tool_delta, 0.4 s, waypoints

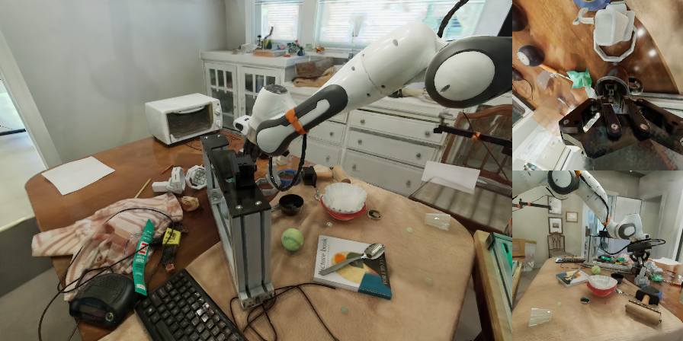R -48 472 792, -30 92 24, 16 30 -94, 22. Camera 573, -1 51 86, 100 1 0

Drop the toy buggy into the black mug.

R497499504502499501513
